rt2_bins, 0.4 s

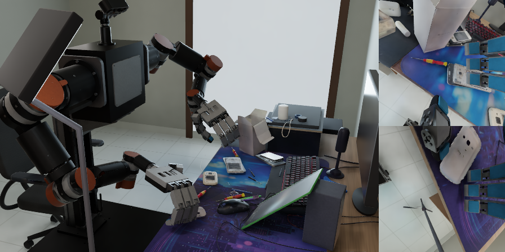R 432 -297 21, -1 -11 -99, -48 87 -9, 49, tips -99 -57 141, -111 -128 142, -78 -135 136, -52 -151 133. L 417 217 91, 27 35 -90, 93 -34 14, 57, tips -101 59 139, -109 131 141, -82 147 140, -51 156 134. Camera 847 -1352 754, -32 88 -34, 94 34 0

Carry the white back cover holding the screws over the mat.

0 128 128 125 128 128 126 131 128 129 129 126 126 129 122 119 131 123 119 131 128 128 128 128 128 128 153 128 128 128 128 128 128 128 128 128 128 128 128
